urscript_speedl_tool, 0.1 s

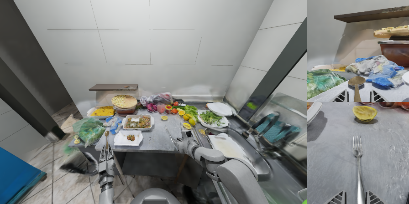R 172 584 388, -17 67 73, 97 0 23, 22. L -360 658 375, -39 -7 92, 92 1 40, 25. Base. Camera 680, 0 54 84, 100 0 0

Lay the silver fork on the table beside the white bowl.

speedl(in_tool([-0.017, 0.002, 0.006, 0.00, -0.03, 0.00]), a=5) # right
rq_move(204) # right
speedl(in_tool([0.058, 0.022, 0.015, -0.03, 0.08, -0.06]), a=5) # left
rq_move(200) # left
set_base([0.000, 0.000, 0.00])
